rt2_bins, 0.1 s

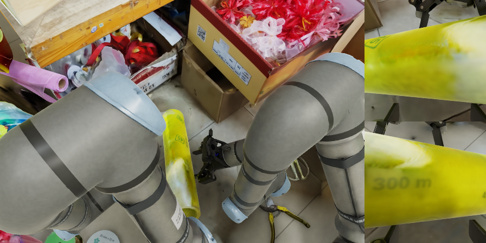R 392 49 125, 11 64 -76, 99 -17 0, 87. L 390 159 129, 15 -63 -76, -98 -22 -1, 87. Camera 47 144 1088, 48 -6 -88, -7 -100 3

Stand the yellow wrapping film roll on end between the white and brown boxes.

0 136 129 141 130 115 130 1 136 128 141 126 114 126 1
